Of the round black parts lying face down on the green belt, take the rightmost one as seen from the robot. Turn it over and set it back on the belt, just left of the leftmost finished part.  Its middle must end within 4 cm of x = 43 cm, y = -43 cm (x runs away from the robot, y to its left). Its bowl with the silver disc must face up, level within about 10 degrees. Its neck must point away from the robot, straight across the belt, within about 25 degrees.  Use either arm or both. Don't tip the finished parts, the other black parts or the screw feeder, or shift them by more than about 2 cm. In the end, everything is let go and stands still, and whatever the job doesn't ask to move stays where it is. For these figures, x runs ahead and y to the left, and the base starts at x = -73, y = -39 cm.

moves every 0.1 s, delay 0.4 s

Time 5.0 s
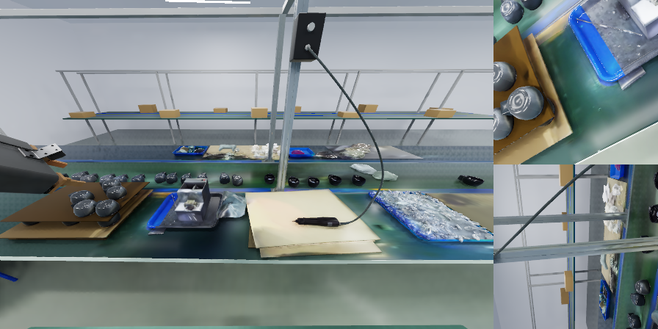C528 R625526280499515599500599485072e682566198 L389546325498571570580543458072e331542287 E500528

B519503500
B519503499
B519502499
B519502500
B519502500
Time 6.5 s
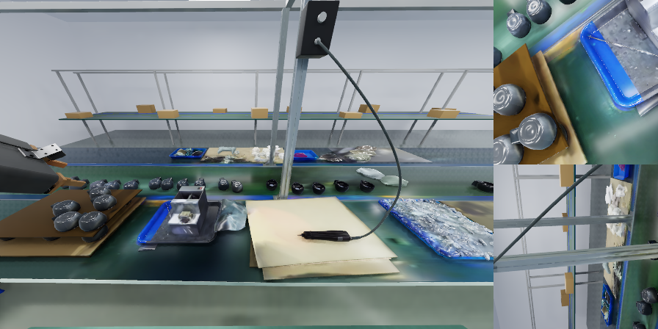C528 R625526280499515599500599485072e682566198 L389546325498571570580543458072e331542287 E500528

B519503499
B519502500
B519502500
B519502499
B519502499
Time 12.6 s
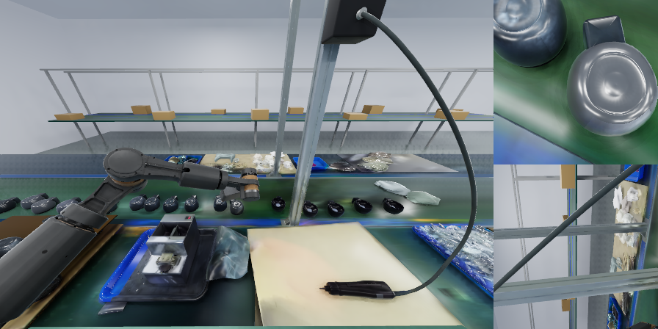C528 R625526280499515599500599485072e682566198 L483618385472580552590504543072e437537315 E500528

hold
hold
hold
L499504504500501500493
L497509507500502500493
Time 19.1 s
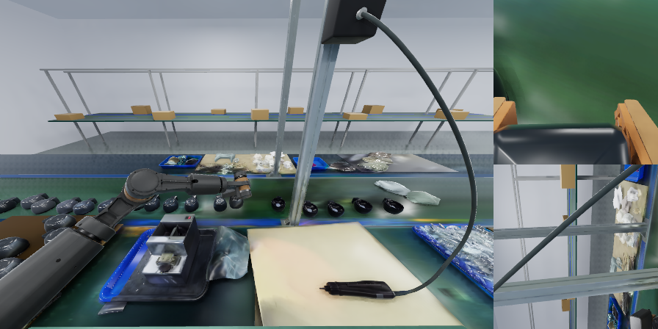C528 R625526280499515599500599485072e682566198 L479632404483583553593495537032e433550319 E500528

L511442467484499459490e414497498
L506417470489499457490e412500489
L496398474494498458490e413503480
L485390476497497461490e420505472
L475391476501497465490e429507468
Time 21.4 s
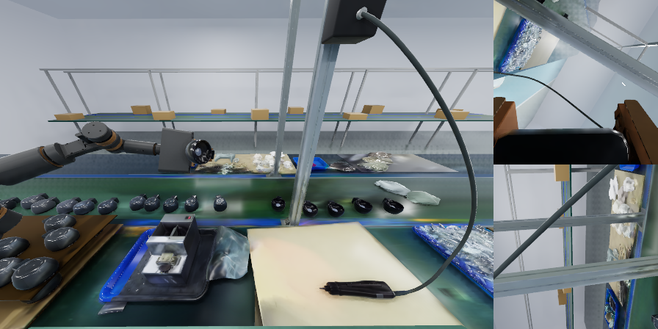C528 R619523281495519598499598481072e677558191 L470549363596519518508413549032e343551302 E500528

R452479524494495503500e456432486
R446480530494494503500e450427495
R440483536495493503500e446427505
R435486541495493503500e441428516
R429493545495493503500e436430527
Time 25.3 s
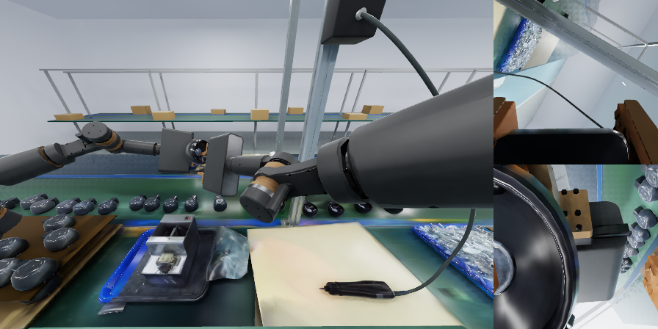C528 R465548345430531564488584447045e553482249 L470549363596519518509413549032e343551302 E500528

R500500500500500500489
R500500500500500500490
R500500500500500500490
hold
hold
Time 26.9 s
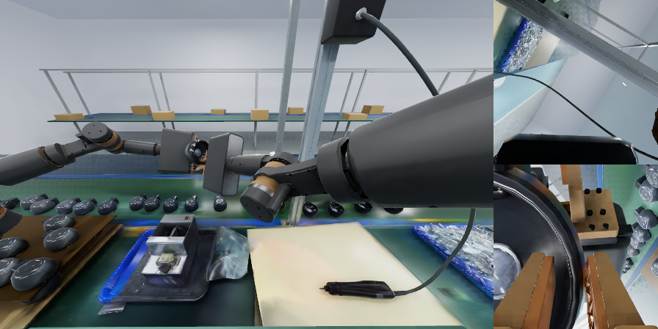C528 R465548345430531564488584447010e553482249 L470550363596520518509413549058e342551301 E500528

hold
hold
L485497498e491502492
L452490493e474506475
L429485489e464510462
L442487490e472509468
L475494496e488504485
L495499499
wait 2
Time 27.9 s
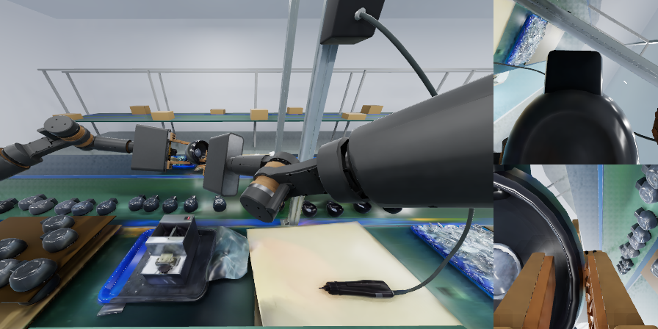C528 R465548345430531564488584447010e553482249 L450545359596520518509413549058e333554292 E500528

hold
R501500502500500499490e501500501
R502503507501500497490e501501506
R503506514502500494490e500502512
R506509521503500491490e501503517
R509513527503499488491e501504522
R511517532503499485491e501506527
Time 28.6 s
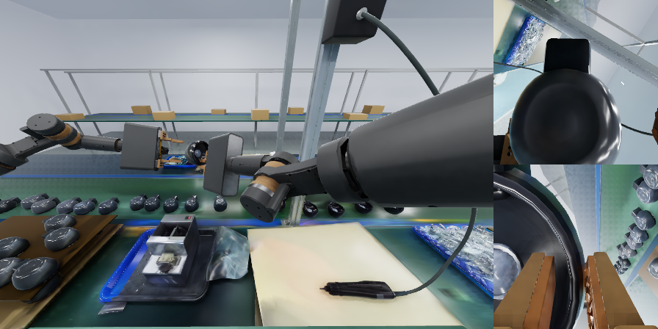C528 R465549345430532564490584447010e553482250 L446544358596519518508413549058e331554289 E500528

R514520537504499483491e501508530
R517524539504497482491e502511534
R521529540503496480491e502514536
R525534541502496478491e501517536
R528536540501495477491e501520537
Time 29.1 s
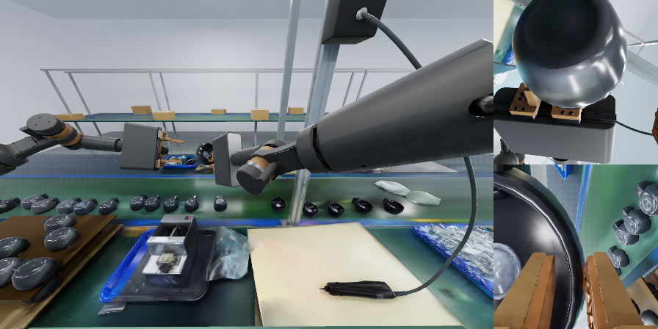C528 R469556359438543566511588453010e553485261 L446544358596519518508413549058e331554289 E500528

R532540538500493476491e502522537
R534543535499492476491e502525537
R536545531498491476491e502527535
R538546527497489477491e502529533
R538546523496489478491e503531531
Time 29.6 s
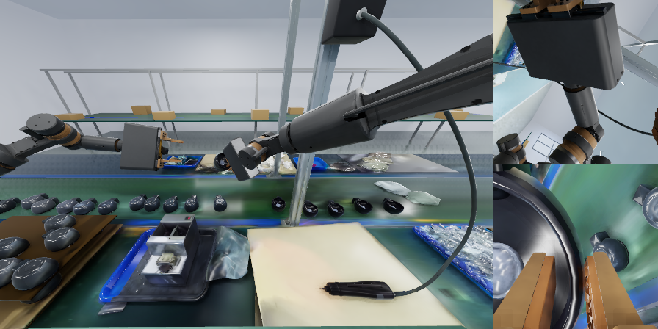C528 R482573381455563563552576461010e554493280 L446544358596519518508413549058e331554289 E500528

R538545518495489479491e502531529
R537544513493489480491e502532526
R535540509493489482491e502531523
R532536506493489484491e502528518
R529532503493491486491e502526515
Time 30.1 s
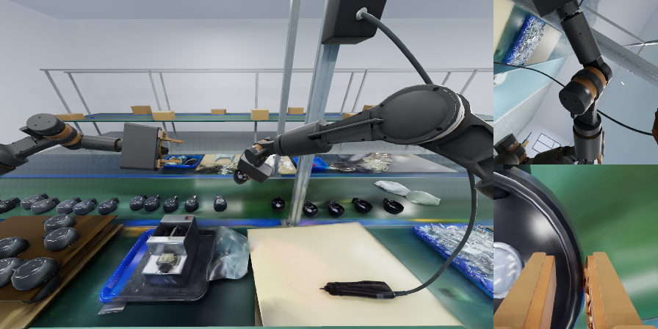C528 R503598396477582553587542473009e555508298 L446544358596519518508413549058e331554289 E500528

R524528500494492489491e502522512
R518521499495493492491e501517509
R514515500496495494491e501513506
R508508500498498497491e500508503
R502503500e500502501
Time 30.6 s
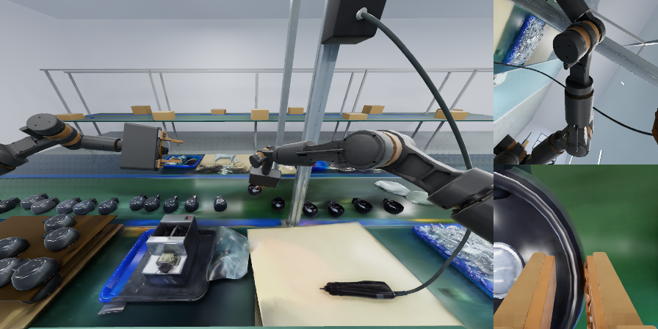C528 R520617400495592539599509489009e556523309 L446544358596519518508413549058e331554289 E500528

hold
hold
hold
hold
R500505502
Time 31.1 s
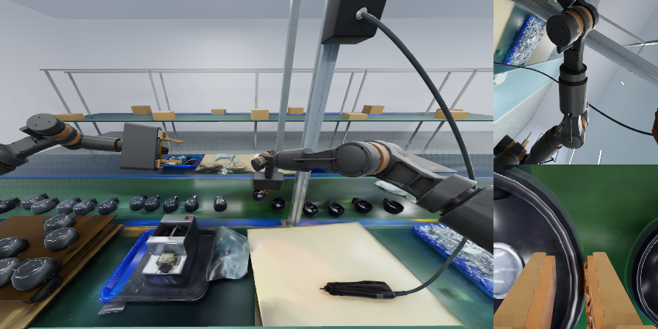C528 R526624400500594534600501495009e556528311 L446544358596519518508413549058e331554289 E500528

R499510505
R500508503
R500509502
R499512503e508510509
R499508502e509506508
R499509499
R500512500
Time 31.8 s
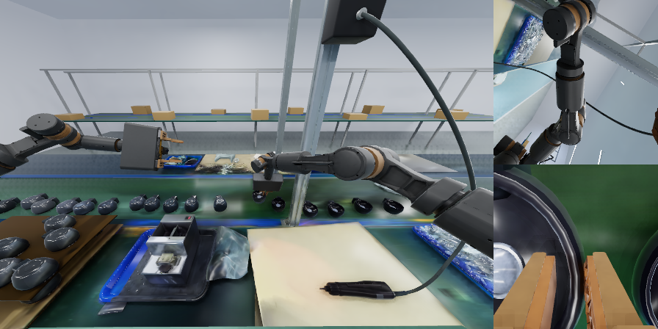C528 R525626401500594534600502495009e557531313 L446544358596519518508413549058e331554289 E500528

R500509501
R500508500
R500505500
R500504500
R500504500
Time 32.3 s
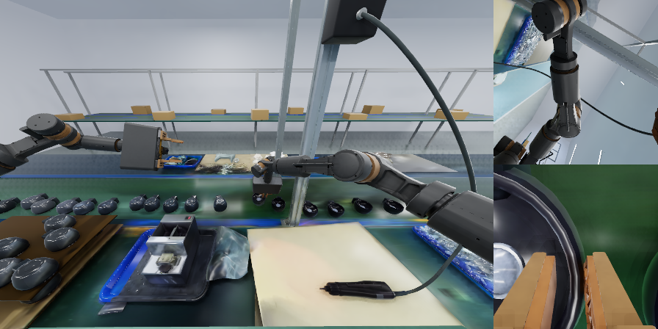C528 R525632402500594534600501495009e558535315 L446544358596519518508413549058e331554289 E500528

R500503500
R500501500500500500514
R500500500500500500513
R500500500500500500508
hold
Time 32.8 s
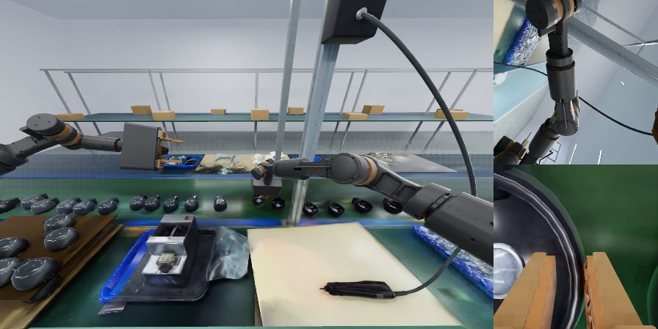C528 R525635402500594534600501495009e558537316 L446544358596519518508413549058e331554289 E500528

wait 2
R500494500
R500488500
R500487499
R500486500
R500486500
R500486501
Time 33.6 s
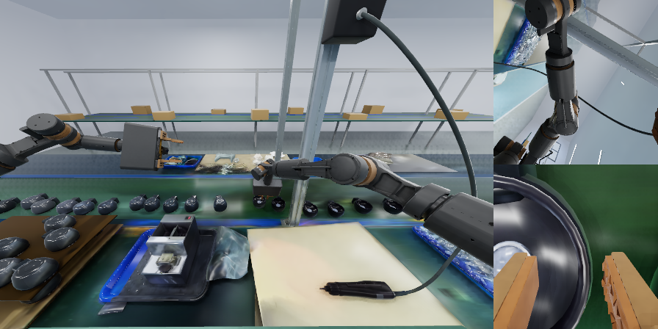C528 R525634402501594534600501495022e558537316 L446544358596519518508413549058e331554289 E500528

R500486501
R500487500
R500487500
R500486500
R500486500
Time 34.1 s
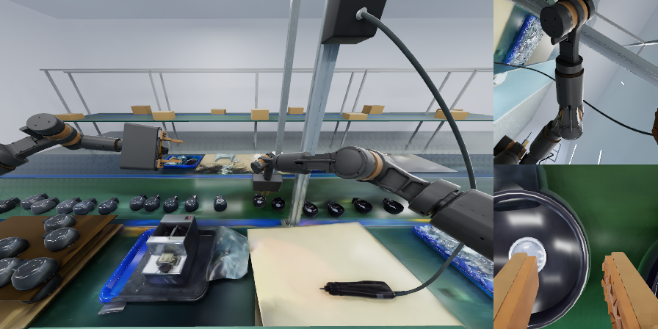C528 R525627402501594534600501495022e559532314 L446544358596519518508413549058e331554289 E500528

R500486501
R500492501
R500498500e505498502
Re505499502
hold
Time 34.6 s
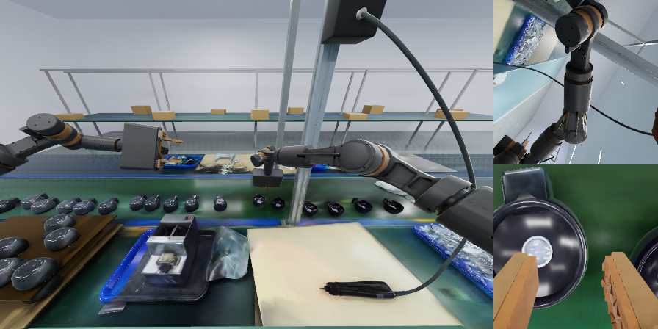C528 R525620402501594534600501495022e559529313 L446544358596519518508413549058e331554289 E500528

hold
hold
hold
hold
hold
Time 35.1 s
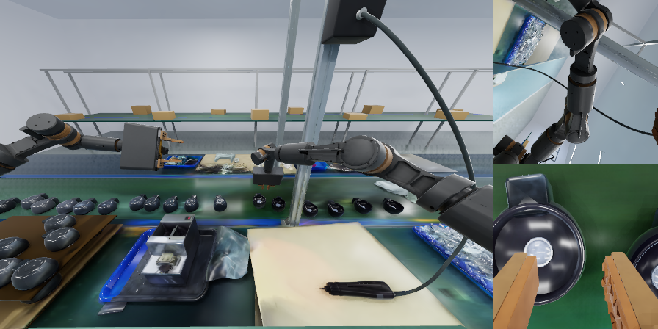C528 R525618402501594534600501495022e560528314 L446544358596519518508413549058e331554289 E500528

hold
hold
hold
hold
hold
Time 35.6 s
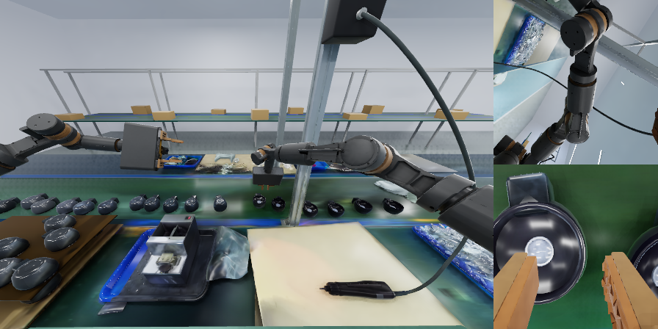C528 R525618402501594534600501495022e560528314 L446544358596519518508413549058e331554289 E500528

hold
hold
hold
hold
hold
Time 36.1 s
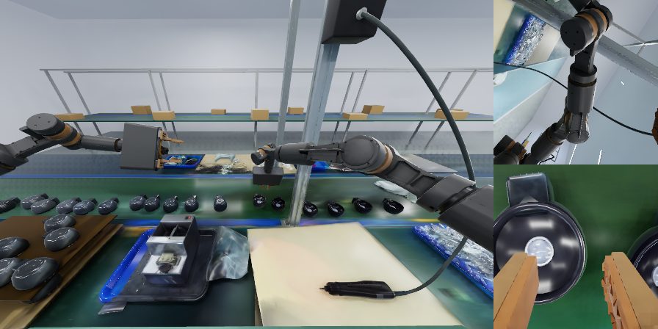C528 R525618402501594534600501495022e560528314 L446544358596519518508413549058e331554289 E500528

done
